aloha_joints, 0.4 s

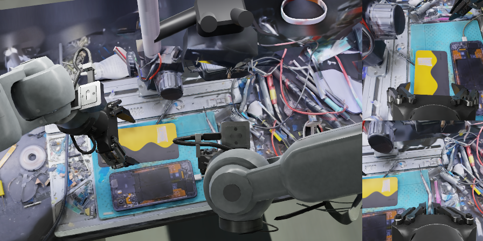R joints 36 49 -94 125 142 15 67, 427 -126 44, 47 -4 -88, -10 -99 -1, 14. L joints -31 -56 88 -87 -50 24 37, 483 30 20, 1 -45 -89, -100 4 -3, 88. Camera 111 -2 955, 40 -6 -92, -16 -99 0
[-0.539, -0.983, 1.540, -1.521, -0.872, 0.422, 0.651, 0.99, 0.632, 0.852, -1.638, 2.179, 2.481, 0.264, 1.174, 0.15]

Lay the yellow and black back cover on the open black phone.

[-0.529, -0.991, 1.545, -1.511, -0.870, 0.415, 0.643, 1.00, 0.632, 0.852, -1.638, 2.179, 2.481, 0.264, 1.174, 0.00]
